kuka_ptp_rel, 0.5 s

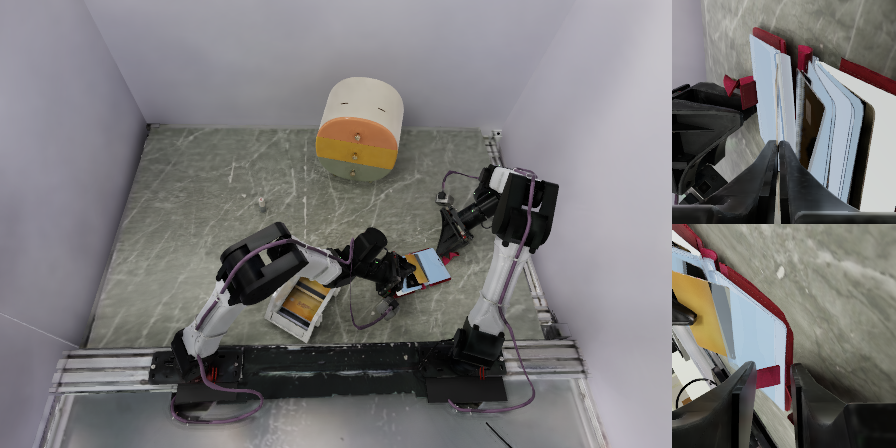R joints -17 136 93 -84 -39 -50, 289 -304 19, -26 75 -61, 19 -58 -79, 23. L joints -60 128 68 29 33 97, 224 -212 33, -11 -90 -43, -15 44 -89, 0. Camera -175 35 938, 51 -5 -86, -3 -100 4

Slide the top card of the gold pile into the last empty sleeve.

R: GRIP(24.0)
L: PTP_REL {A1 -0.32, A2 2.57, A3 1.84, A4 3.17, A5 0.28, A6 -0.57}
L: GRIP(0.0)
